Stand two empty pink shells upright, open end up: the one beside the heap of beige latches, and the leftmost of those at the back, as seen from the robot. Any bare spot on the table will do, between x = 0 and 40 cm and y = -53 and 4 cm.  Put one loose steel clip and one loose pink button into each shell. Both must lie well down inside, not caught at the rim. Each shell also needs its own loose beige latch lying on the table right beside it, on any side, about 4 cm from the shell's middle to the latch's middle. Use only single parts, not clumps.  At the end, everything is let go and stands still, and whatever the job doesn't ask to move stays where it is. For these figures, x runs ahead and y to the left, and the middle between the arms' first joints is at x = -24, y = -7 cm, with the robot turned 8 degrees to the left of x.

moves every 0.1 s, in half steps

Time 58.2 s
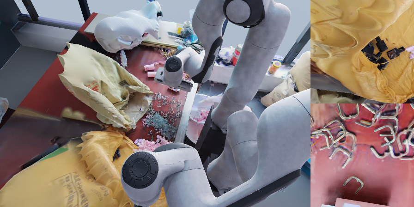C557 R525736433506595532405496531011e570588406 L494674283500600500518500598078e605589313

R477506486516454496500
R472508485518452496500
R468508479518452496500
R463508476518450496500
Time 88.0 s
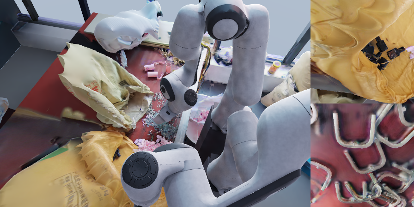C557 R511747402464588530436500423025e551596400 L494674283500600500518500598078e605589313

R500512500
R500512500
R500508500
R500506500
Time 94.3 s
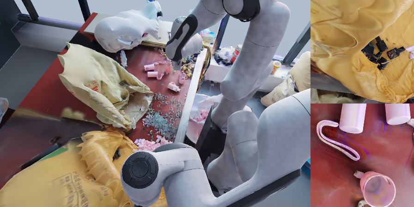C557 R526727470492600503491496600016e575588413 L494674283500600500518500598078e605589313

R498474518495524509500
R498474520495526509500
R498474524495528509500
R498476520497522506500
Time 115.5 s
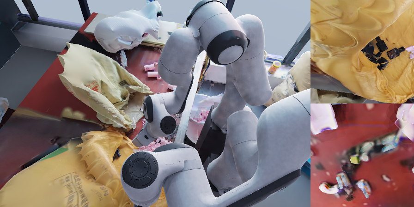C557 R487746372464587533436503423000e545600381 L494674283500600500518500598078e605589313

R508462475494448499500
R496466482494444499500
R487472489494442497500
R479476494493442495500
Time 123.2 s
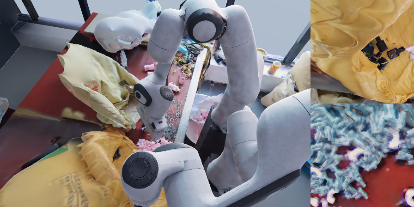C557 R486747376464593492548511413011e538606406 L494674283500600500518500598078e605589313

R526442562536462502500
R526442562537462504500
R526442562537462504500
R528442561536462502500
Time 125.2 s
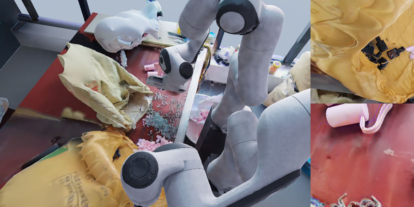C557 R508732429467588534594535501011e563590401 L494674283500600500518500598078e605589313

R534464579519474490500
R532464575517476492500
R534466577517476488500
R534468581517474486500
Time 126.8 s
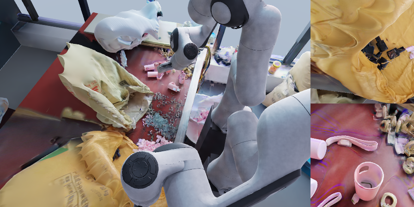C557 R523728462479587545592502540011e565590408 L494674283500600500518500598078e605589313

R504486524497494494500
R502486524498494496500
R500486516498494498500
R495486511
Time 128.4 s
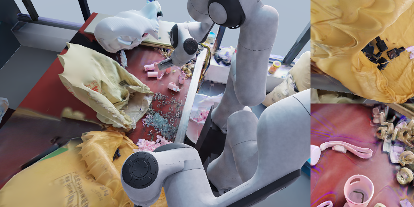C557 R524727465480587544590499543011e564591409 L494674283500600500518500598078e605589313

R498498496
R500498496
hold
hold
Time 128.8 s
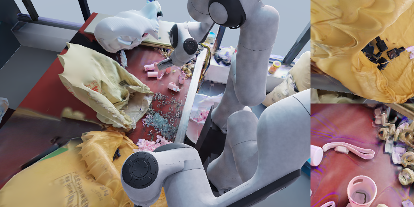C557 R524726465479587544590500543011e564591408 L494674283500600500518500598078e605589313

R504502498
R504502498
R504502498
hold
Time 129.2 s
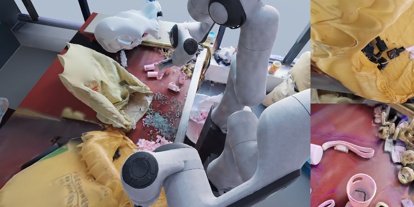C557 R524726465479588544590500543011e564590409 L494674283500600500518500598078e605589313

hold
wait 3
R490502521
R483504536
R477506549
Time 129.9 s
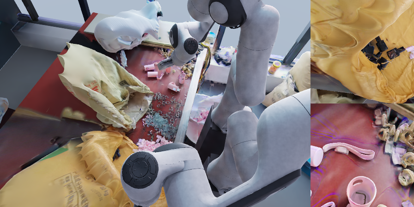C557 R523726466478587544590501543011e564591409 L494674283500600500518500598078e605589313

R480508542
R484518538
R487528529497502494500
R488530525495502494500
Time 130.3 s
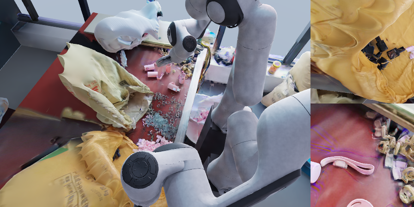C557 R521726471477586546590501543011e563592411 L494674283500600500518500598078e605589313

R490534521495502494500e469522535
R492536517495502494500e474522537
R493536515495502494500
R495536513
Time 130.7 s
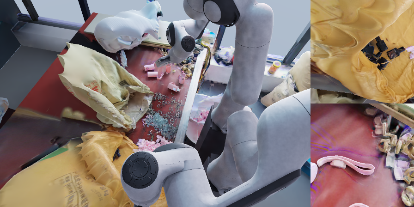C557 R521728472478587544590501543011e561593414 L494674283500600500518500598078e605589313

R493536511
R491532509
R493528509
R493522509
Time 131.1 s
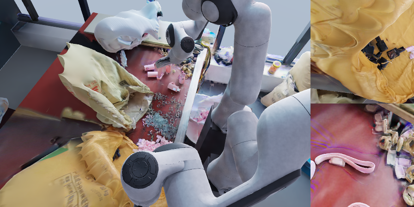C557 R521730472478587544590501543011e560594415 L494674283500600500518500598078e605589313

R493520509
R493518509
R493518509
R495518509
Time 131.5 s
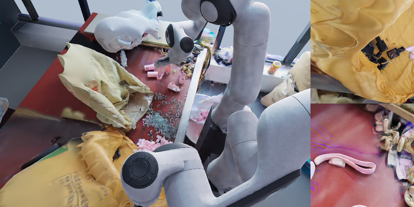C557 R520731473479587544590501543011e560594416 L494674283500600500518500598078e605589313

R497514506
R498510504
hold
hold
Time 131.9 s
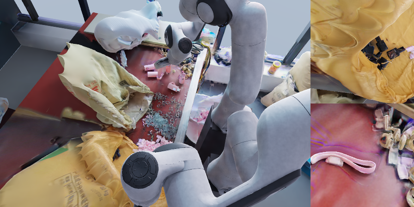C557 R520733474480588544591499542011e557596417 L494674283500600500518500598078e605589313

R500494498
R502494498
R502494498
R502494498
R502494498
R502494498
R502494498
R502494498
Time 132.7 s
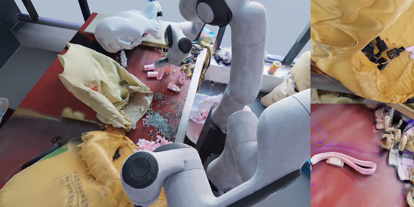C557 R520733474480588544591499542011e557596417 L494674283500600500518500598078e605589313

R502496498
R504498496
R504498496
R504500496
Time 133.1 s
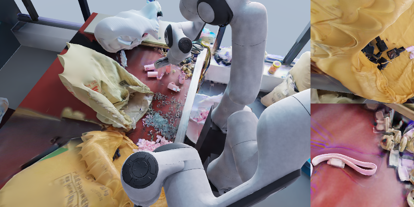C557 R520732474480587544591500542011e558596417 L494674283500600500518500598078e605589313

R504500498
hold
hold
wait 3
R500500500500500500507
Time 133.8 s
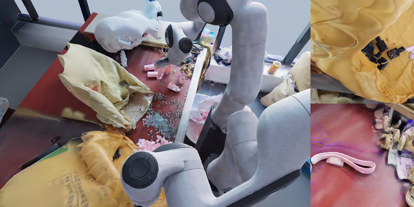C557 R520732473480588544591500542011e558596417 L494674283500600500518500598078e605589313

R500500500500500500507
R500500500500500500506
hold
hold
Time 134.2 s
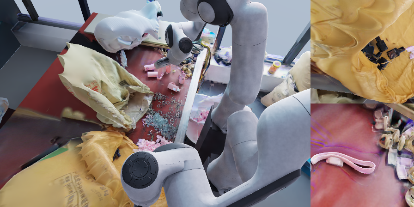C557 R520732474480588544591500542017e558596417 L494674283500600500518500598078e605589313

hold
R497484494500502502500
R497468490498506504500
R493470475497520510500
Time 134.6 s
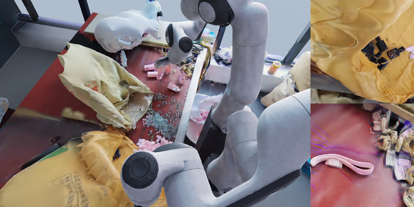C557 R520731474480587544592500540017e559595416 L494674283500600500518500598078e605589313

R492476459494530517500
R490490443492538521500
R492498439492544523500
R492502440494550525500
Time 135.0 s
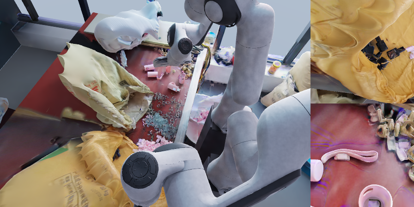C557 R519729466480588543597510523017e562592412 L494674283500600500518500598078e605589313

R492504442494552525500
R494504442494554525500
R492504442495554527500
R492502442495554527500
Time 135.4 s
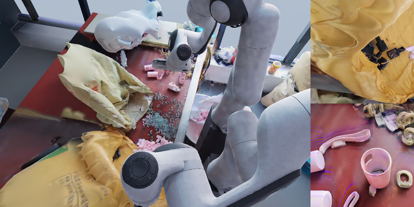C557 R518730457481588544598522498017e565591410 L494674283500600500518500598078e605589313

R490502443497554526500
R488502441497554526500
R488502441497554526500
R488504437495554527500
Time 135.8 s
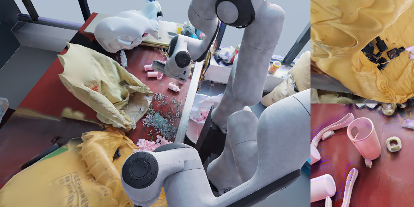C557 R516730449482588545590533473017e567589407 L494674283500600500518500598078e605589313

R485504435495552527500
R483504429495552529500
R478506424495552529500
R476506418495552531500
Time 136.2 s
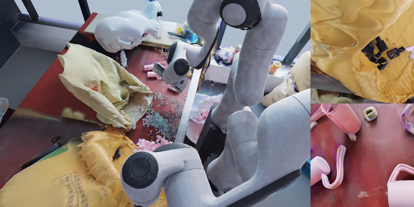C557 R514731438482588544576541450017e568588404 L494674283500600500518500598078e605589313

R473506414495550531500
R473506412495550533500
R473506412493550533500
R471506410493550533500
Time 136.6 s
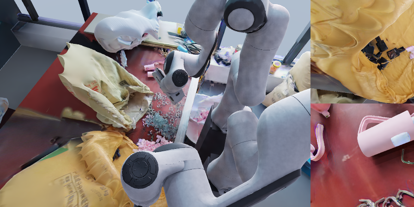C557 R510732424479587545556548432017e567588400 L494674283500600500518500598078e605589313

R469508411491550531500
R467508411491550531500
R465510409489550531500
R461512409487548531500
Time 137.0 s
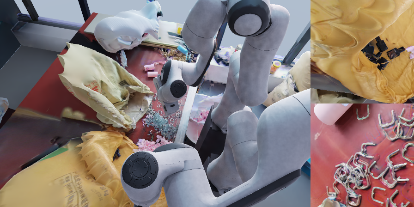C557 R506733411477587544531549419017e566588396 L494674283500600500518500598078e605589313

R457514410485548532500
R464516437490536523500
R459518436490536523500
R457522430488538525500
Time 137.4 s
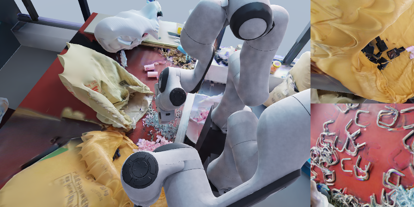C557 R502733400473587542510545411017e564589393 L494674283500600500518500598078e605589313

R462522443490530519500
R457522432488532521500
R452524426486536523500
R460522440490530519500
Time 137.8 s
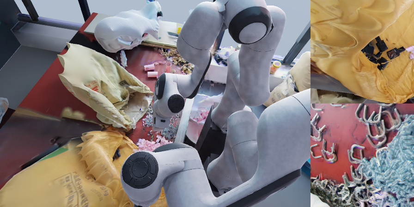C557 R498733391470587539492539408017e562590390 L494674283500600500518500598078e605589313

R455524432486532520500
R452526424482536522500
R458524440486530518500
R453526430482530518500
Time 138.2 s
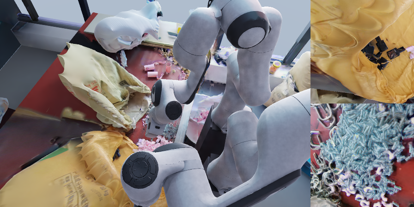C557 R493734383467587537476530408017e558591387 L494674283500600500518500598078e605589313

R448528423478534520500
R458526438481528516500
R457526432480528516500
R459528434479528514500
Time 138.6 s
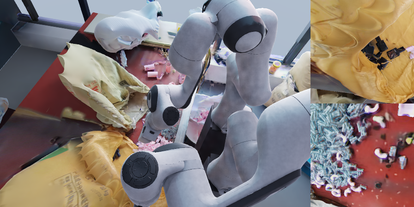C557 R488735375463587534463520409017e555593385 L494674283500600500518500598078e605589313

R459526432480528516500
R468526443483520512500
R473526448485518510500
R475526454485516508500
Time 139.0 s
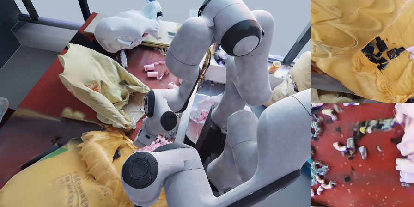C557 R484735369461586532454511412017e553595383 L494674283500600500518500598078e605589313

R476524456487516507500
R476522458487514507500
R478522460489514507500
R480522462488512505500
